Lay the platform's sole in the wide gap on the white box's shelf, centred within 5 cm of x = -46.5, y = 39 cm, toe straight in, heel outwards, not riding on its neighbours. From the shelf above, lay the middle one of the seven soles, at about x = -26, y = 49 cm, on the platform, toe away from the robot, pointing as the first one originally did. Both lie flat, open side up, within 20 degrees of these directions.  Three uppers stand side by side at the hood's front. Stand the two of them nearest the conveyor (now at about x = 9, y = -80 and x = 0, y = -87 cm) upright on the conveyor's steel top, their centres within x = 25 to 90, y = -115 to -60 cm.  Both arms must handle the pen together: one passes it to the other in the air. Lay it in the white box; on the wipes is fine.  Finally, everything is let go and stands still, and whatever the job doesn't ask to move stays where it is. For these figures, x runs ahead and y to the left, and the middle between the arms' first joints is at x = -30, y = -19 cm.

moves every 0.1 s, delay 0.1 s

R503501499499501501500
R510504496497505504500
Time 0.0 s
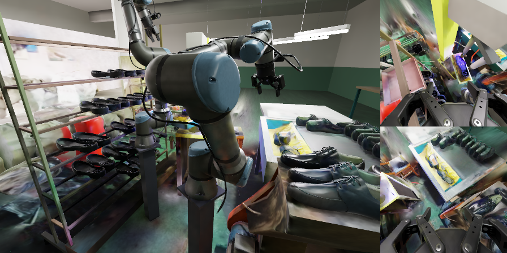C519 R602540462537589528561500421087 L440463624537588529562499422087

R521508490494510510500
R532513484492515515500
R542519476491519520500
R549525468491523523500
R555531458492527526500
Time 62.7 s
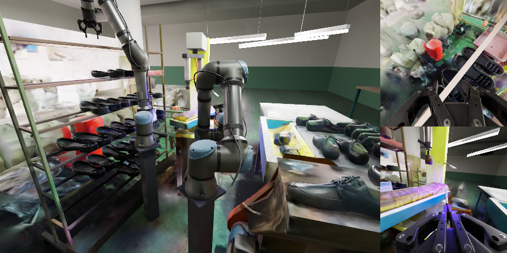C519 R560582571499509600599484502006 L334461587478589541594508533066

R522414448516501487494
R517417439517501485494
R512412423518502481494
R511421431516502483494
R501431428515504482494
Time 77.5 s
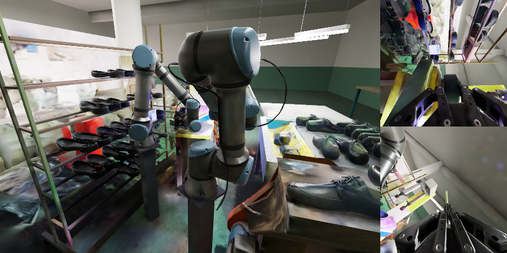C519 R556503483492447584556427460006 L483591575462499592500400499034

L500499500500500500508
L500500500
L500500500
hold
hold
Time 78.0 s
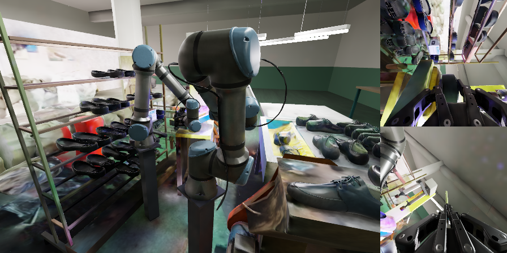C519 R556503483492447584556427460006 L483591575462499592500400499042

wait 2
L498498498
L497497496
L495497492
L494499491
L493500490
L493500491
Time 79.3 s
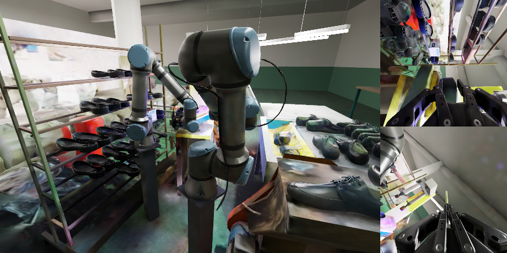C519 R556503483492447584556427460006 L479591569462499592500400499042

L496500495
L497500496
L497500496
L497500496
L497500497
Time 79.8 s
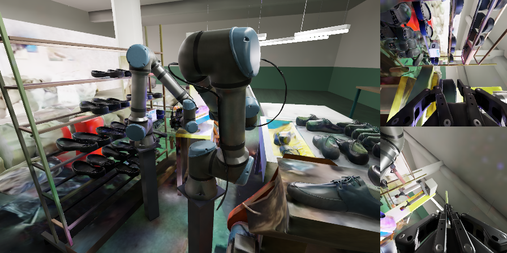C519 R556503483492447584556427460006 L478591567462499592500400499042

L498500497
L498500497
L498500497
L498500498
L498500498
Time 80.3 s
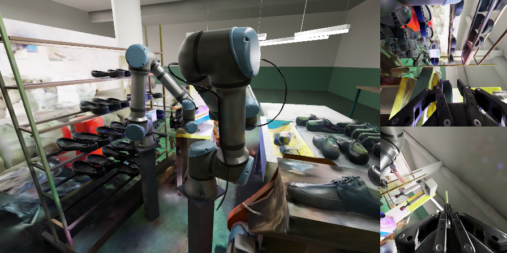C519 R556503483492447584556427460006 L477591566462499592500400499042

L498500498
L498500497
L498499497
L498499497
L498500498
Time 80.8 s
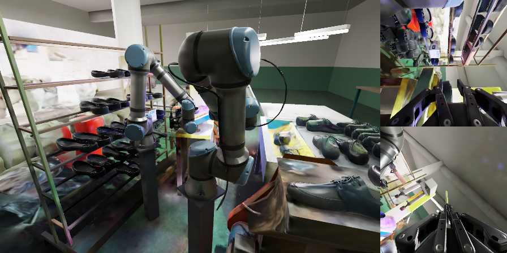C519 R556503483492447584556427460006 L476590565462499592500400499042

L499500498
L498500498
hold
hold
hold
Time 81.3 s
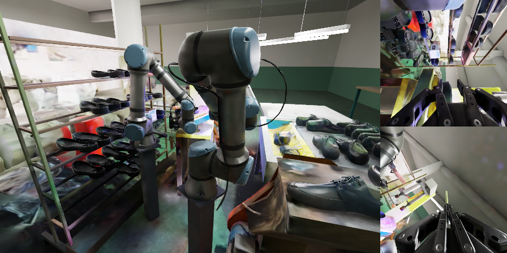C519 R556503483492447584556427460006 L475590564462499592500400499042

hold
L500500499500499500500
L499498498500496498500
L498495496500492495500
L496492494500487490500
L495490491499483487500
L495489487499479484500
L497489483498476482500
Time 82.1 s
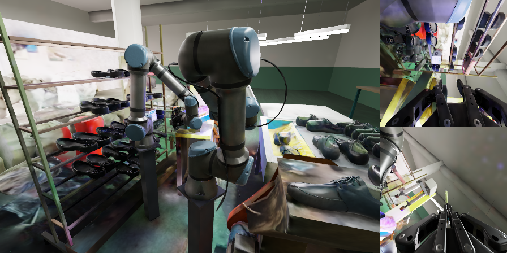C519 R556503483492447584556427460006 L473587560444507582486401499042

L500489478498473479500
L504489473497470477500
L509488468496468476500
L516487463495466475500
L524485459494465473500
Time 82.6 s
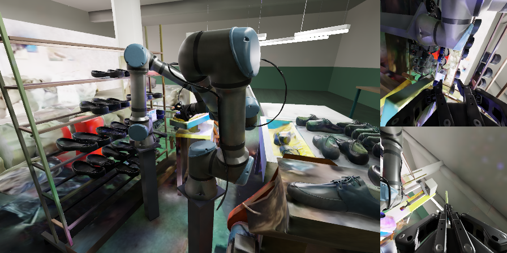C519 R556503483492447584556427460006 L476582547419535548455412489042

L534481457492464472500
L543475456491465471500
L552468456489465471500
L559460457488466471500
L565451461486467471500
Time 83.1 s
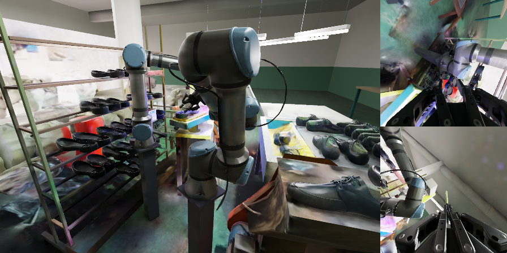C519 R556503483492447584556427460006 L496570527432573495432435467042

L568441465486469470500
L568432469485471470500
L566423473485474471500
L561417477484477472500
L554412481485480473500
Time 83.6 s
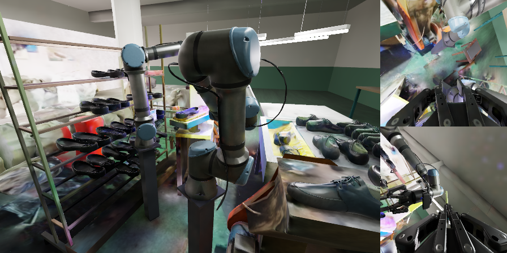C519 R556503483492447584556427460006 L526539513482588455426458447042

L546410484485483474500
L538412487487486476500
L529416489488488479500
L521423490490490481500
L515432492491493484500
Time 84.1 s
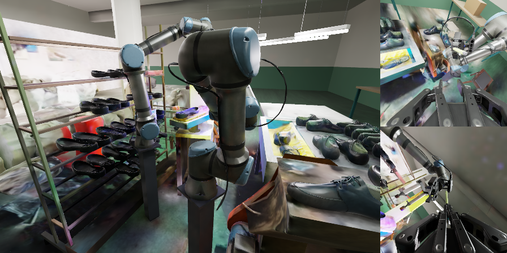C519 R556503483492447584556427460006 L543500507525575439427473437042

L510445493493495486500
L506459496495497490500
L503475497497498494500
L501488499
L501497500
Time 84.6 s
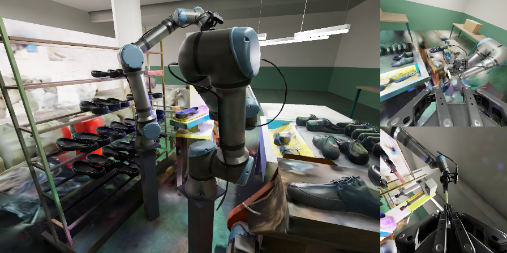C519 R556503483492447584556427460006 L545483505538565435427479436042

hold
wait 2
L504505496
L510516485
L514527473
L512525473
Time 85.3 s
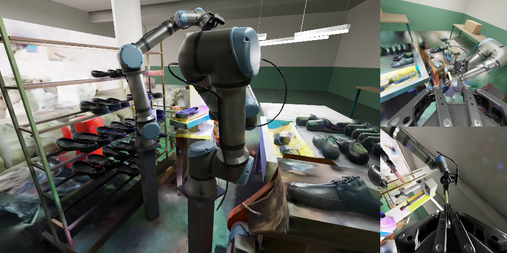C519 R556503483492447584556427460006 L549488500539565435427479435042

L506514485
L501504496
hold
hold
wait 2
L500501500500500500460
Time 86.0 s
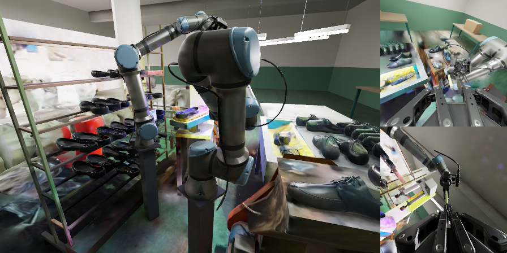C519 R556503483492447584556427460006 L550491497538565435427479435042

L500501499500500500460
L500500499500500500460
L500500500500500500476
L500500500500500500492
L500500500500500500493
